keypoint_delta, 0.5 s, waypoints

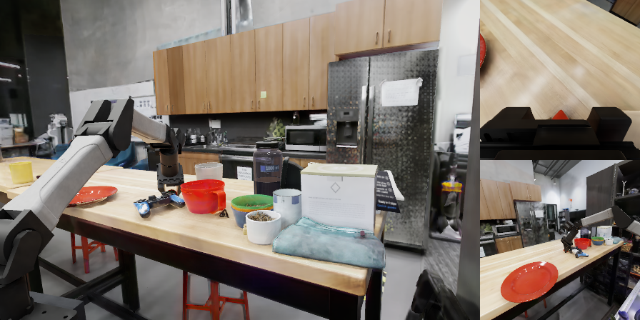R -253 266 958, -18 79 59, 96 2 26, 36. Camera 279, -1 15 99, 100 4 0

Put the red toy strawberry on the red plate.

R498434496516485524495480518
